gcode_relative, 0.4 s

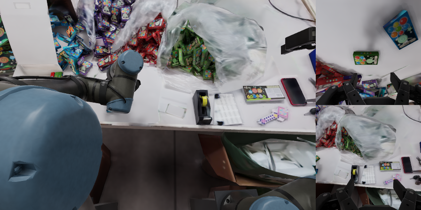R 378 -368 432, 47 -1 -88, -1 -100 1, 88. L 551 188 75, 34 42 -84, -78 63 0, 79. Camera 75 5 747, 46 -4 -89, -5 -100 2

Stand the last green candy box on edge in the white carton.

T1 G91 G1 X0.0 Y0.0 Z0.0 A0.0 B0.0 C0.0 S87.6
T2 G91 G1 X3.4 Y-15.7 Z-12.5 A0.7 B-0.4 C-0.3 S79.5
